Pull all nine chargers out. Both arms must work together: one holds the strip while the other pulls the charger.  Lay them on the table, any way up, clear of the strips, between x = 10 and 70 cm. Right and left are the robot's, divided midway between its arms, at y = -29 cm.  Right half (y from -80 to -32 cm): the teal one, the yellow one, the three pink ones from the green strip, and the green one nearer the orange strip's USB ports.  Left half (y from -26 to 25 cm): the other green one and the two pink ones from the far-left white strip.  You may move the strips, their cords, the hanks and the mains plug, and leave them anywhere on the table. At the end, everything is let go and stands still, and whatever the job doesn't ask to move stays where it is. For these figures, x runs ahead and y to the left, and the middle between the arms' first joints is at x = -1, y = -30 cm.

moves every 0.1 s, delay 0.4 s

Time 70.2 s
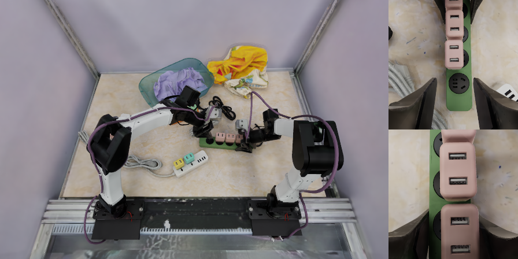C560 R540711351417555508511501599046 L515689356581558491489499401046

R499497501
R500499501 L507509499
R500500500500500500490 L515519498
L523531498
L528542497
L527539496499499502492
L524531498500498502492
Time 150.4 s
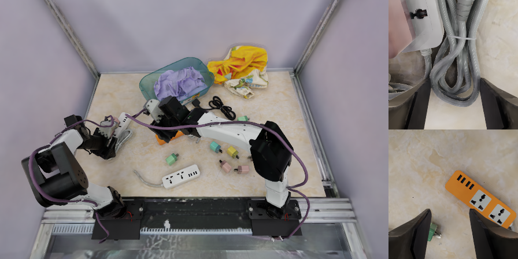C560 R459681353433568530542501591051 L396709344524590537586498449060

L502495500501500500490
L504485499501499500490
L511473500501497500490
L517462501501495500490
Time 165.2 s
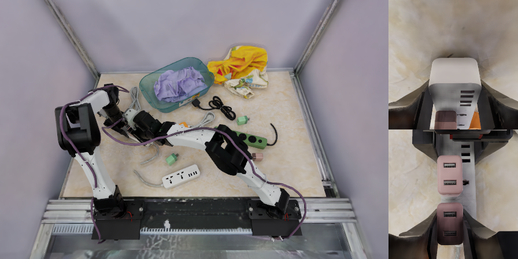C560 R430700358430560537548501588026 L414713370500600497548503588049

R505427498504499506490 L504501500500500496490
R508459495 L507500496499500494490
R508481495 L507500496499500494490
R507486496 L507500496499500494490
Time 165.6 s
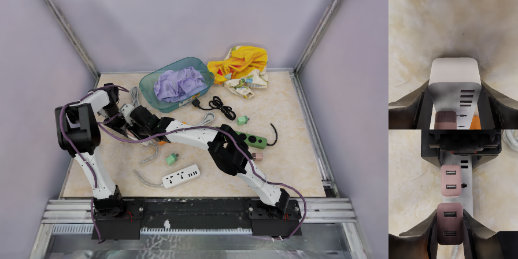C560 R428693359429559538548501588026 L412713371496600498548503588049

R506484497 L507501496499500494490
R504482498 L507500496499500494490
R503480499 L507500496499500495490
R501480499502500503490 L507500496498500496490
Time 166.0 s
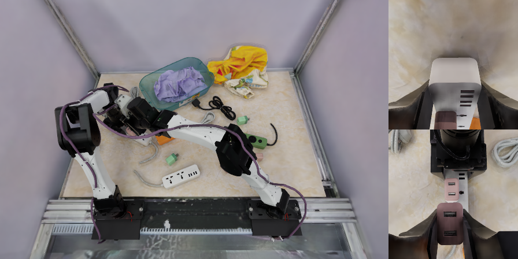C560 R428679359426555539548501588026 L412713371495600499548503588049

R500485500 L507500496498501497490
R499495500 L506500497498501497490
R499504500 L506501498
R498508500 L506500498
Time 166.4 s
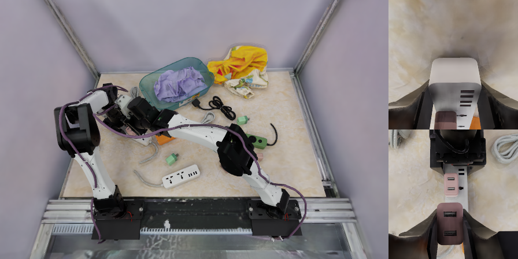C560 R429678359427556539547501588026 L411713372497600500547502588049

R498508500 L505500498
R498508500 L505500498
R499507500 L505501498
R499507500 L504500498
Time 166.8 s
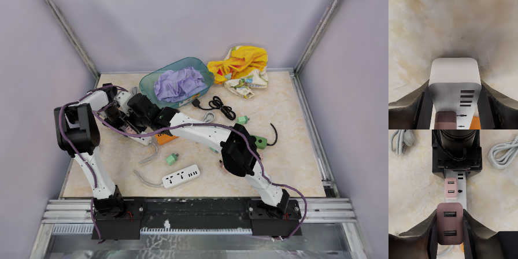C560 R430673358425553540547501588026 L411713372497600500547502588049

R499507500 L502500498
R499507501 L502501498
R499507500 L502500498
R499508500 L501501498
R500508500
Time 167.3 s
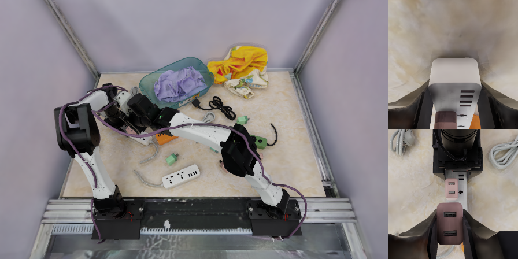C560 R430673358425553540547501588026 L412713372499600500547501588049

R500508500
R500508500
R512508491499499497490 L500500499
R524507483499498496490 L500500500500500500490
R534515464497491487490
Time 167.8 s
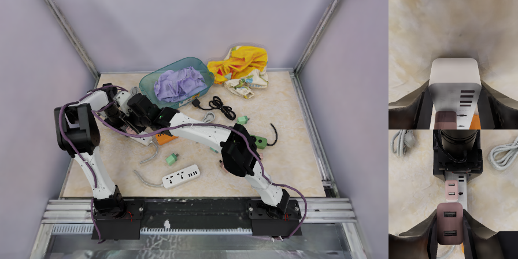C560 R429672359425552540547501588026 L412713371499600500547501588049

R535502451498484483490
R528490444499478481490
R529498437498474476490
R534515436496473471490
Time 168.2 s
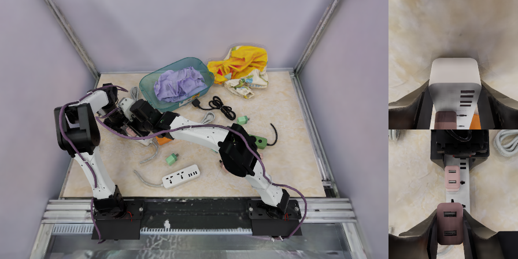C560 R432681357428558538547501588026 L412713371499600499547501588049

R536525440494473467490
R532529455494474467490
R528538467493474465490
R527541478494478467490
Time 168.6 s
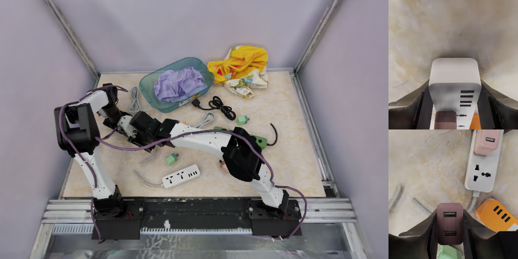C560 R440689339437575522528495596026 L412713371499600499547501588049

R529536484494481470490
R528522488495487478490
R524509491496492486490
R519501493497496492490
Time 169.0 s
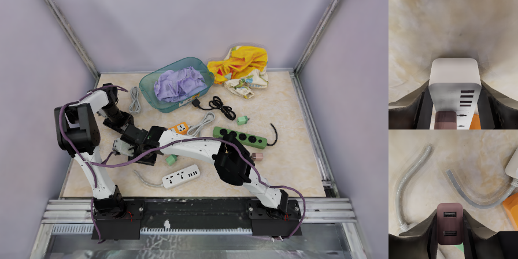C560 R444698326456590506502494600026 L412713371499600499547501588049

R515501494497498495490
R514502494498498495490
R514504494498498495490
R514501494497499495521
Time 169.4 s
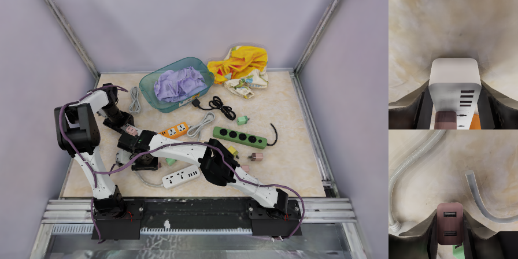C560 R447709324473596499489498599026 L412713371499600499547501588049

R514499495497499495521
R514482495497499495520
R512464495497499495500
R504451508499504504508
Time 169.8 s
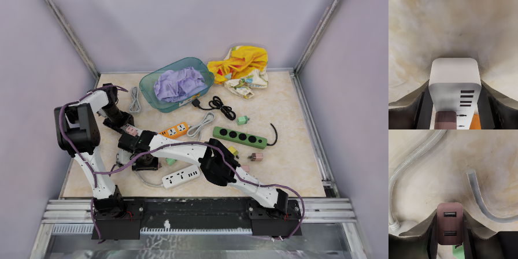C560 R448709324473596499488498599026 L412713371499600499547501588049

R496448520501509513508
R495462533501515521506
R487461545503520530500
R475454557506524540500
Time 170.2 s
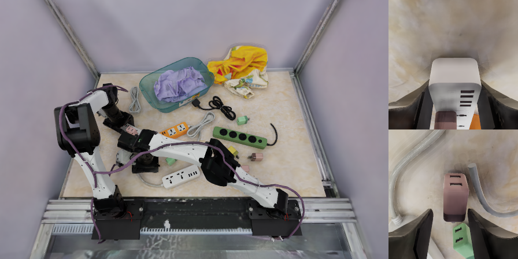C560 R447705324473596499488498599047 L412713371499600499547501588049

R461448561509525547500
R454449558510525549500
R452452555510524550500
R452455552509524549500
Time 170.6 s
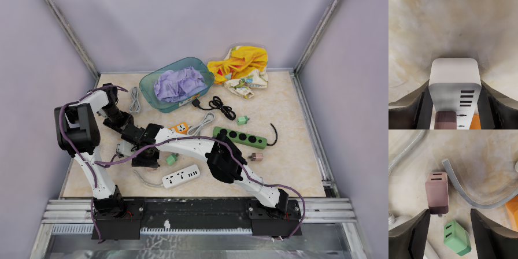C560 R447702331461592504499496600054 L412713371499600499547501588049

R455455552510525549500
R459458547509522544500
R463470541508520538500
R470495535505514526500
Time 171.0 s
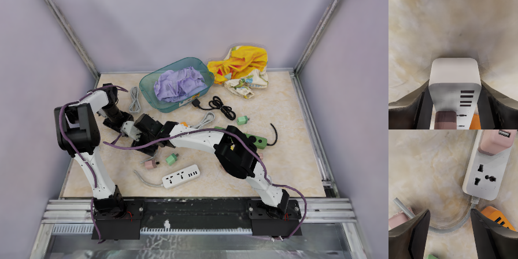C560 R438699346433571522523492597054 L412713371499600499547501588049

R476519530502510515500
R481523527500507508493
R481512527500506507493
R486494522501505507484 L499502499499500501490
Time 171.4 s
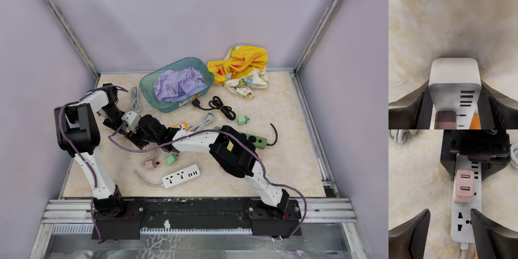C560 R426692356417539540542496591054 L412713371499600499547501588049

R493497515500503505489 L498505498
R499496511499503503460 L498505498
R499496508499502502463 L498505498
R497496504498500502473 L498504499
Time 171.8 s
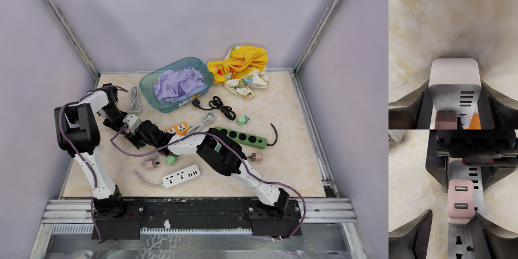C560 R420702361417533544546498589046 L412713371499600500548501588049

R497496503498500502474 L499505498
R497496503498501502474 L498504498
R497496503 L499505498
R498482503499501503490 L498505498
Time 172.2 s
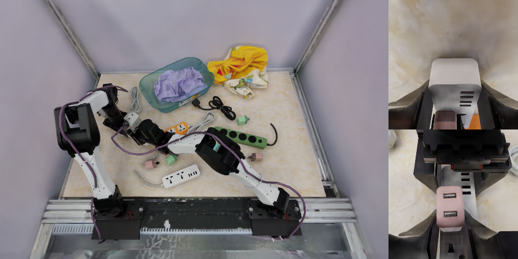C560 R420703364417531547549498587027 L412713371499600500548501588049

R498468502500501505490 L498505498
R499454502502500507490 L498504498
R500440501503500508490 L499505498
R501425501504500509490 L499504498
R501411500505500511490 L498504498
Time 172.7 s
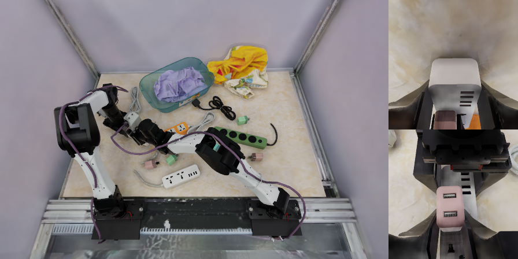C560 R419703364417532547549499587027 L412713371499600500548501588049

R504399499506500513490 L497504500
R506386499509501516490 L495504502499499503490
R504387501510501518490 L493505504500499505490
R500389504511501520490 L490505506501499506490
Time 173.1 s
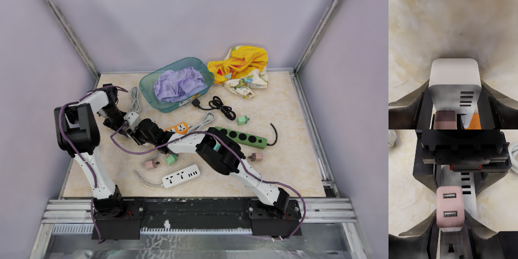C560 R420702364418533546549500587027 L413713371500600499548501588049

R498391507510501518490 L486503511504498506490
R498391507509502515490 L485501514506498506490
R498391508509502515490 L485501514506498506490
R496392509510502516490 L484501516507498507490
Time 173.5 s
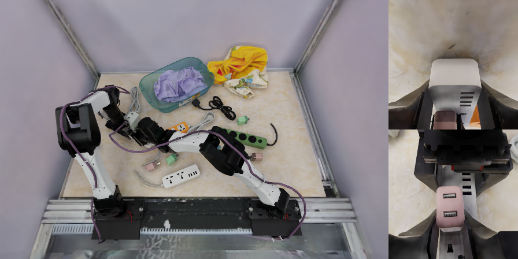C560 R423701361419540543548501588027 L416713368505600494549502587049

R495393510511502518490 L481501517507498508490
R494393511512502519490 L480501518507498509490
R494393511512502519490 L480501518507498509490
R494393511512502519490 L480501518507498509490
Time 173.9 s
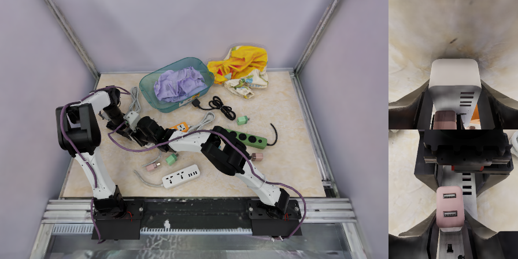C560 R424701360420543542547502588027 L418712366507599492549503587049

R494394511512502519490 L480502518508498509490
R493396511512502519490 L479502519508498510490
R497424508509502514490 L482501517507498508490
R504488502 L485500514505498506490
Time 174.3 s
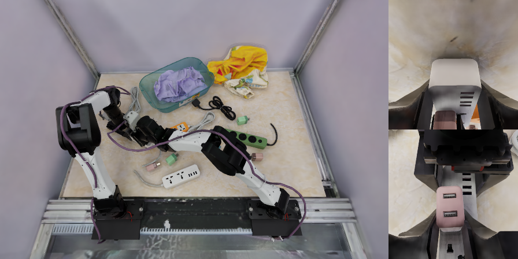C560 R424700359421544542547502588027 L418712366508599492549503587049

R505550499495500489490 L489499510504498504490
R504579498491500483490 L491499509504499504490
R503575497491499483490 L493499507503499503490
R503559496493499486490 L495499505502500503490
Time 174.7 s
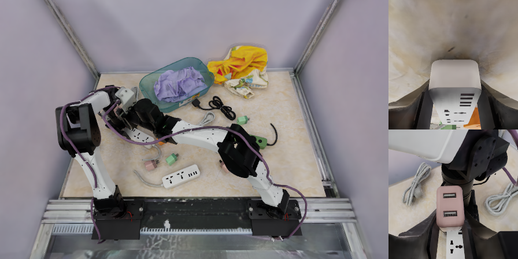C560 R421660363413515548548501587027 L416713368504600495549502587049

R503530497496499492490 L496499505502500503490
R501503498 L496499505502500503490
R499487500 L496499505502500502490
R498485500502499503490 L496499505502500502490
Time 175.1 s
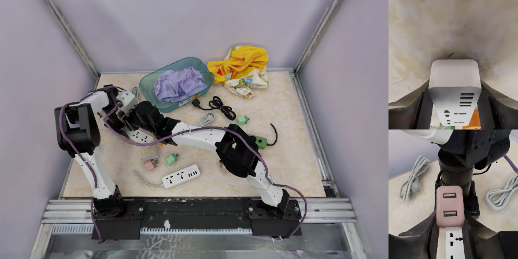C560 R421669363415521548549501587027 L414713369502600497548501588049

R498485500502500503490 L496499505502500502490
R498485500502500503490 L496499505502500502490
R498485500502500503490 L496499505502500502490
R499485502502500503490 L496499505502500502490
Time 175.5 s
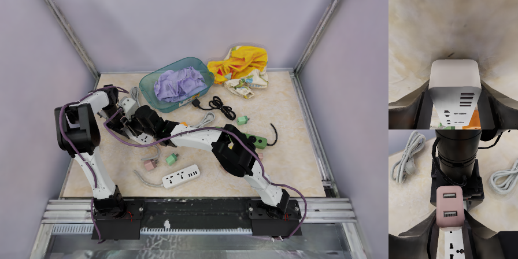C560 R422677362416529547549500587027 L414713369502600497548501588049

R499486502501500503490 L496499505
R499486501501500503490 L496499505
R498486500501500503490 L496499505
R498486500501500503490 L490497508501504501490
R499487501501500503490 L484495511500508500490
R506498494499497497490 L468495523500517500490
R514510486497494490490 L459495528498525498490
R526532473493489478490 L460496526496530497490
R538554462489485467490 L464498520495533496490
R545577455485483459490 L482500504493529494490
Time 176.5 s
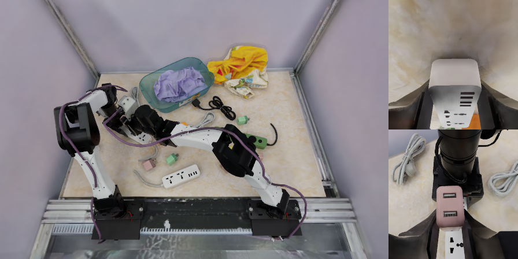C560 R422675362416527547549500587027 L410713373500600500550501587049

R550592452483481453490 L497502494492525493490
R546598457482481451490 L509501486492518492515
R540593464483480451490 L514499484492513492515
R529585473484482457490 L515495485492508491515
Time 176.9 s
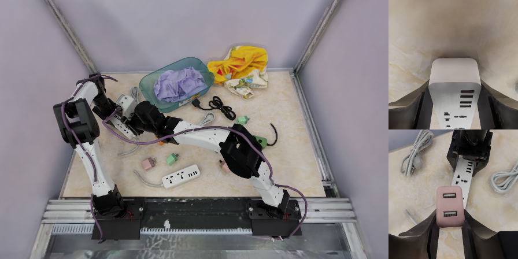C560 R425671358415532541543498590026 L394713386495600504564501577049

R529589475484485459490 L519490487493506490500
R533587474485489465490 L519477487494505490500
R532576475488493473490 L520464487495504491500
R528562477490495480490 L515449471501507494500
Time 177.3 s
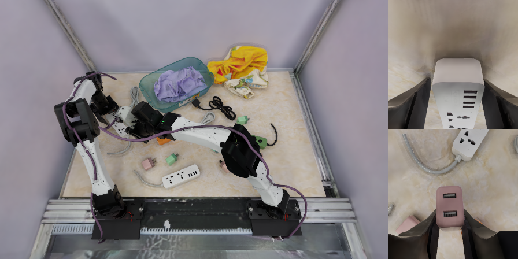C560 R433684350427564523526494596026 L389713388493600503577503564062

R521552482492496486490 L510440455508509498500
R518550483493497487490 L505433436515513502500
R518551483493497487490 L498423436524515507500
R515543485493498489521 L493426446529517509500
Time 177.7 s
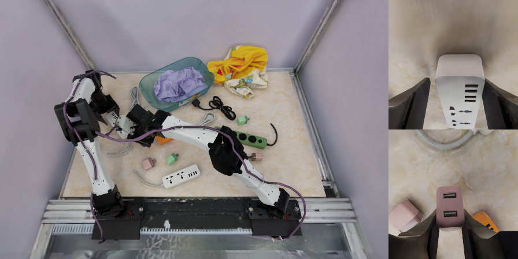C560 R437696348441580513516496599026 L388710388493600502578505563063

R514538486494498489521 L493437453529518510500
R514521486494498490520 L497456463523518507500
R514504486494498490500 L502469470517517505500
R531484477493505490500 L509482486511515500500
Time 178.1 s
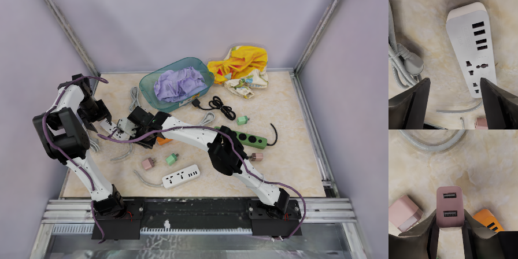C560 R438699347443582512515497599027 L386695367485598512581505558063

R547470470493511491500 L516491496506513496500
R570471459492519489500 L520497502503512493500
R579466455493525491500 L522500502502510492500
R567475461495524492500 L523500501502509491500
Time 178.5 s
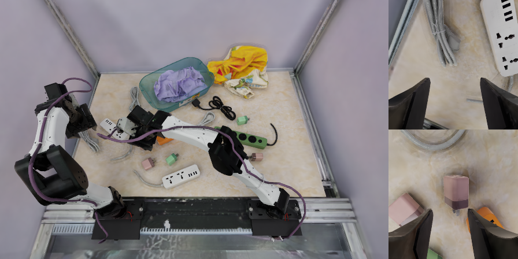C560 R438696347443581512515496599046 L379680354472590535585506553063

R555490468495522492500 L523500501502509491500
R534513481494516491500 L522500500502508491500
R525533486493511487500 L520499500502507492500
R517540490493506486500 L517498500502505493500
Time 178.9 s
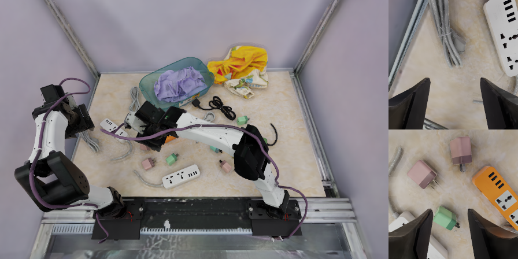C560 R455679338446582517529499596046 L378679353470588538586508550063

R515539490494504487500 L512499500501504495500
R514538489494502487500 L507500500500502496500
R514538489494502487500 L504501501
R512534490494501488500
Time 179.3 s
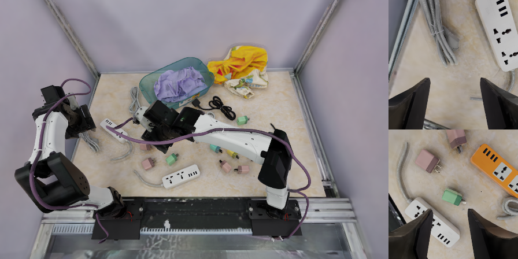C560 R462669335445580525542501591046 L380679353476588540589504546063

R508527493496501491500
R506519496497501494500 L498500502
R504509499499500497500 L498500502
L498500502
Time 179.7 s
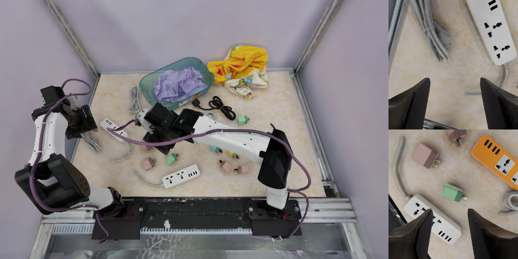C560 R464673333449583524544501590046 L383679353481589541590500544063

R498496502 L498500502
R498496502 L498500501
R498496501 L498500502
R498496501 L498500502
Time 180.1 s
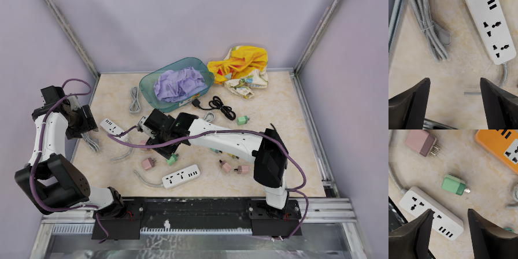C560 R466679332456587521545501589046 L383679353481589541590499543063

R498496501 L498499502
R498496501 L498498501
R498496501 L498497501
R498496501 L498498501
R498497501
R498497501
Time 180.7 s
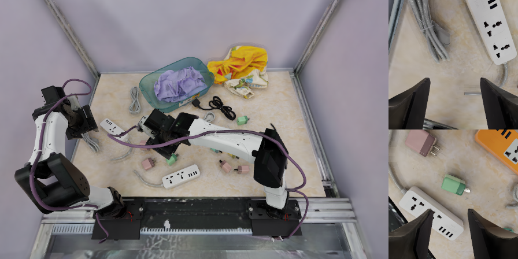C560 R466679332456587521545501589046 L383679353481590540590499543063

R498497501
R498497501
R498497501
R498497501
R498497501
R499498501
R499498501
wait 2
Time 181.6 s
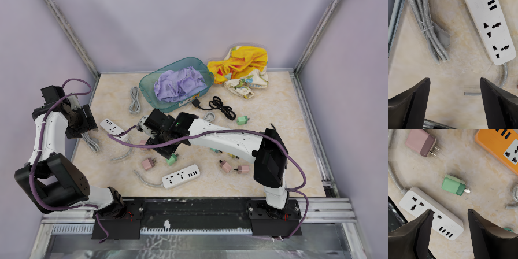C560 R466679332456587522545501589046 L383679353481589541590499543063

hold
hold
hold
hold
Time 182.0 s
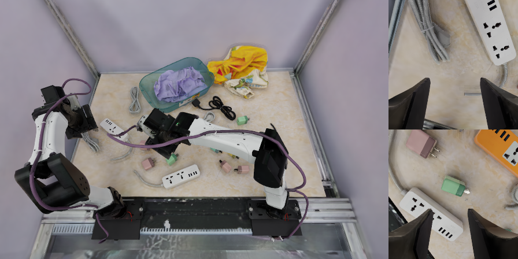C560 R466679332455587522544500590046 L383679353481589541590499543063

done
